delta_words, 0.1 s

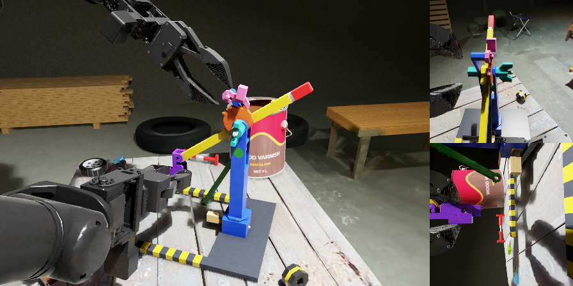R -78 334 589, 30 27 92, -95 -4 32, 31. L 13 167 601, 71 63 -31, -60 77 20, 39. Camera 467, 0 41 91, 100 0 0

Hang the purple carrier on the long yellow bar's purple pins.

R left 1 down 5 tipaway 0 close 31 L tipaway 0 open 1
